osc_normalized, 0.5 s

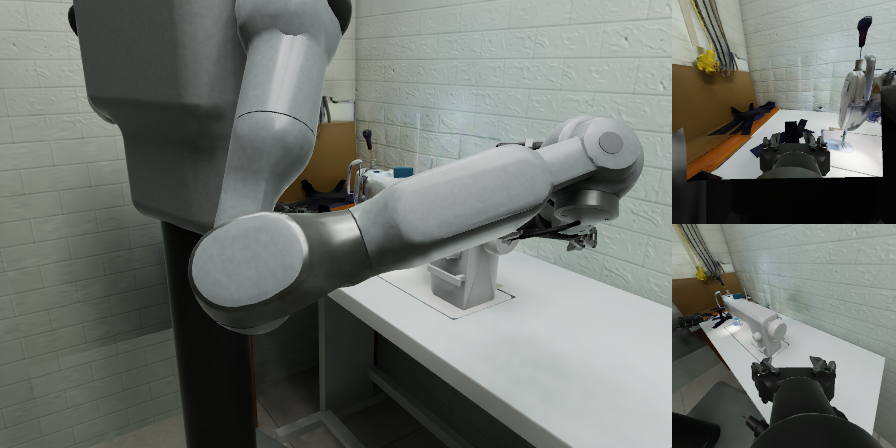R 292 -446 207, 74 33 -59, 40 -92 -1, 89. L 528 236 79, 97 -6 -25, -6 -100 0, 60. Camera -482 -644 483, 75 58 -31, 61 -79 0

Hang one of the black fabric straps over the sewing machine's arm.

[0.000, 0.000, 0.000, 0.000, 0.000, 0.000, -1.00, 0.166, 0.001, -0.078, -0.018, -0.014, 0.024, -0.33]
